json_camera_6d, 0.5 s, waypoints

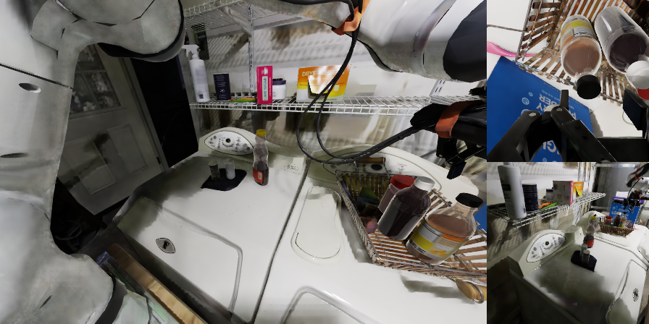R 435 42 288, 35 77 53, -19 -50 84, 58. Camera 441, -6 -86 -51
{"arm": {"position": [0.435, 0.042, 0.288], "rotation": [-0.918, 0.394, 0.032, -0.186, -0.502, 0.845], "gripper": 0.058}}

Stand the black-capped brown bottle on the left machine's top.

{"arm": {"position": [0.456, 0.075, 0.311], "rotation": [-0.914, 0.405, 0.036, -0.184, -0.489, 0.853], "gripper": 0.059}}
